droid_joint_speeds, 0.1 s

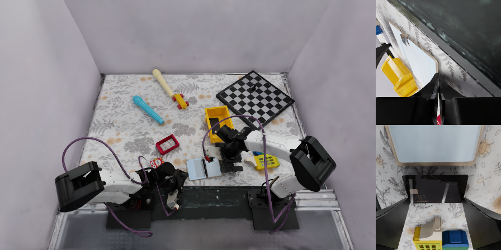R joints 43 85 46 -44 -10 -54, 169 -146 29, -4 20 -98, 99 13 -1, 85. L joints -65 65 4 17 13 102, 111 63 11, 11 -73 -67, -9 66 -74, 0. Camera -195 54 953, 53 0 -85, -1 -100 -1

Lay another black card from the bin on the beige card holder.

[0.02, 0.04, -0.07, 0.11, 0.00, 0.01, 0.14, 0.00, 0.00, 0.00, 0.00, 0.00, 0.00, 1.00]
